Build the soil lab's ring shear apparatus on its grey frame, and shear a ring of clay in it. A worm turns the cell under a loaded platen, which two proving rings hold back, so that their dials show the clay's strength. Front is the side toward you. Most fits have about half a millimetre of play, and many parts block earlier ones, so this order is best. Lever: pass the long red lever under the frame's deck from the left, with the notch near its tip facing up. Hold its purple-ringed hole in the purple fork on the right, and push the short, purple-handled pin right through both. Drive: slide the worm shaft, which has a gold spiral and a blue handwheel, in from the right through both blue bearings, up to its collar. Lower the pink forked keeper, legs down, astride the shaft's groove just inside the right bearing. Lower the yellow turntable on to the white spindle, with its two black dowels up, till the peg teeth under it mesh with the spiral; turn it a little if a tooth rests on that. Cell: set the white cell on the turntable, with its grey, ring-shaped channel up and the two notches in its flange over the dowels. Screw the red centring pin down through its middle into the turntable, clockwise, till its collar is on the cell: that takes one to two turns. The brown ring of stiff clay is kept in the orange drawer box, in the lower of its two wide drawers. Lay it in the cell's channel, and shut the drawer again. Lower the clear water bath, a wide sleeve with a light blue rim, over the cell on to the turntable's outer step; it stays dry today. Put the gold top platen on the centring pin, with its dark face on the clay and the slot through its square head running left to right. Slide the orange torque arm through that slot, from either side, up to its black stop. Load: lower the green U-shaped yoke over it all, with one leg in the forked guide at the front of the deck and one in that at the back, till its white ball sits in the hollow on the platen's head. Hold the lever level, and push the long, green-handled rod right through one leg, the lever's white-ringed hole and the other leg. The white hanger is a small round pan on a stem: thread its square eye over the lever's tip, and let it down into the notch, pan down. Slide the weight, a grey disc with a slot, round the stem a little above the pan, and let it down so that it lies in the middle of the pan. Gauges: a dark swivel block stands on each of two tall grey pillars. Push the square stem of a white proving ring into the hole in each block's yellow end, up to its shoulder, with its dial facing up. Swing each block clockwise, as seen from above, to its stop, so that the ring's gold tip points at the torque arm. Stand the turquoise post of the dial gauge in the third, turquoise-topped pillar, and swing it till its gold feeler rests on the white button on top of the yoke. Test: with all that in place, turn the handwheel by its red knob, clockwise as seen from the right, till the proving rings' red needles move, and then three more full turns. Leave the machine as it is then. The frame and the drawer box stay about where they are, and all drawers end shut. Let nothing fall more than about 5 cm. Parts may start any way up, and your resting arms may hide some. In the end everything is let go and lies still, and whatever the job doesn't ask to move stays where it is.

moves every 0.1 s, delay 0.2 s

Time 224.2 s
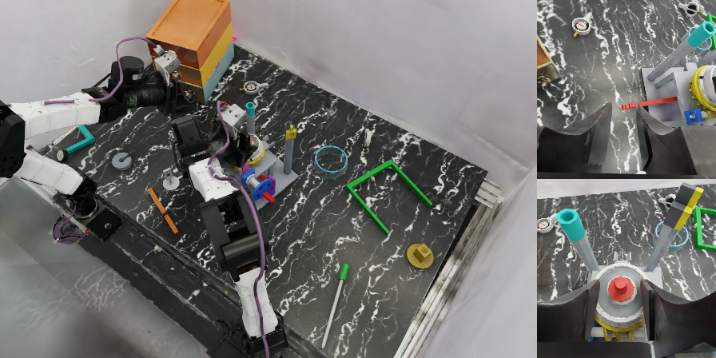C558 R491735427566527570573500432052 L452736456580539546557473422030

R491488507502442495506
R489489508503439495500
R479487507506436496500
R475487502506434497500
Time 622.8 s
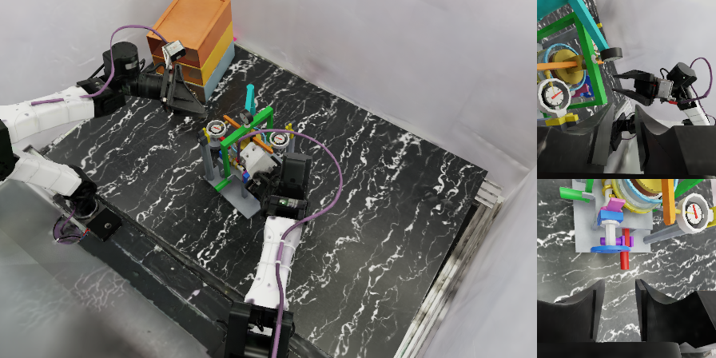C558 R505732390468562571569464562039 L467704424599512494509408461026

hold
hold
hold
hold
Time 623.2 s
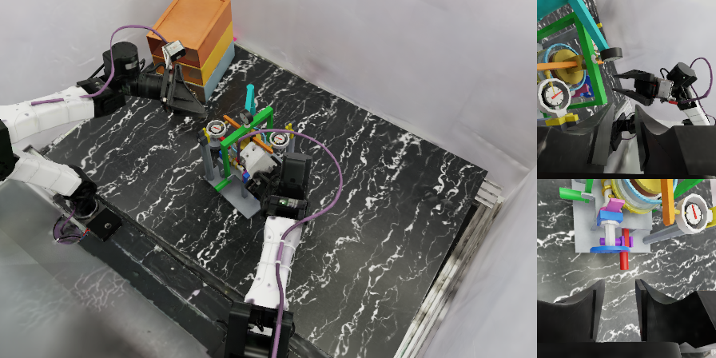C558 R505732390468562572569463562039 L467704424599512494509408461026

done
